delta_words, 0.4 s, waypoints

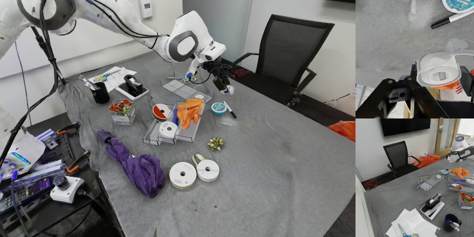R 192 457 672, 52 84 -14, 29 -2 96, 59. Camera 629, -4 68 73, 100 6 0

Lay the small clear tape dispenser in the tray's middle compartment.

R left 85 down 15 away 149 tipnear 2 cw 6 tipleft 1 close 40
